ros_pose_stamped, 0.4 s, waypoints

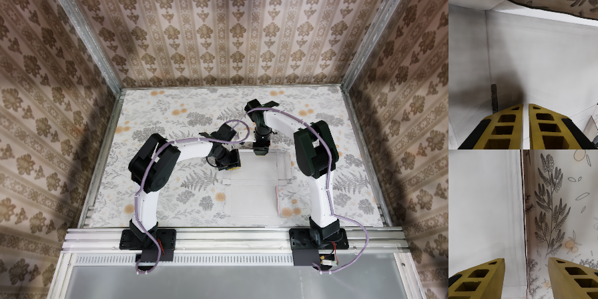R 365 -121 40, 1 0 -100, 100 -6 1, 38. L 291 -21 14, 1 -48 -88, 6 -87 48, 0. Camera -169 0 946, 50 3 -86, 0 -100 -3
right_pose: {position: {x: 0.3653, y: -0.1213, z: 0.0397}, orientation: {x: 0.727, y: 0.686, z: 0.001, w: 0.003}}
right_gripper: {position: 0.0383}
left_pose: {position: {x: 0.2914, y: -0.0208, z: 0.0140}, orientation: {x: 0.968, y: 0.032, z: -0.001, w: 0.248}}
left_gripper: {position: 0.0000}

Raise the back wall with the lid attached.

right_pose: {position: {x: 0.3395, y: -0.1546, z: 0.0639}, orientation: {x: 0.846, y: 0.532, z: 0.029, w: 0.004}}
right_gripper: {position: 0.0396}
left_pose: {position: {x: 0.2918, y: -0.0172, z: 0.0090}, orientation: {x: 0.970, y: 0.035, z: 0.009, w: 0.239}}
